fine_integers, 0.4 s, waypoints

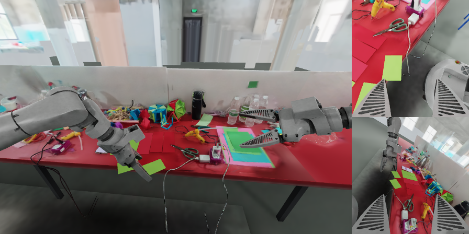R 471 -212 317, 43 79 -44, 85 -20 49, 119. L 472 169 111, 20 -37 -91, -87 -49 0, 119. Base. Camera 43 26 612, 87 1 -50, 0 -100 -1
47073,-21247,31653,-16775,-18004,-14935,11894,47174,16898,11142,24754,-14540,5444,11900,0,0,0

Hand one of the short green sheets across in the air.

47047,-21217,31670,-16870,-17989,-14960,11894,47246,16940,11099,24744,-14489,5485,11874,1994,-58,1
